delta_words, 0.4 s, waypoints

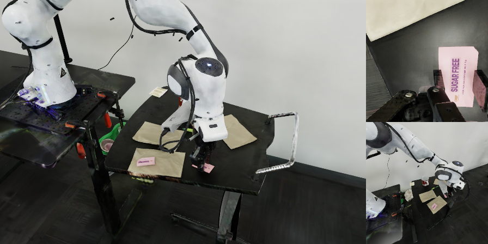R 64 693 654, 0 100 0, 53 0 85, 33. Camera 705, 0 63 78, 100 0 0

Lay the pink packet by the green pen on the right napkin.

R left 27 up 28 away 2 ccw 1 close 33
